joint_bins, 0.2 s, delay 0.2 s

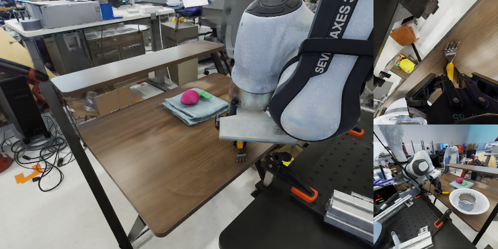R joints 51 39 -30 -143 4 184 70, 462 83 16, 21 -23 -95, 73 68 0, 19. Camera 207 465 381, 64 -51 -58, -64 -77 -2

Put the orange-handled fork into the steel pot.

128 96 115 125 125 99 111 0
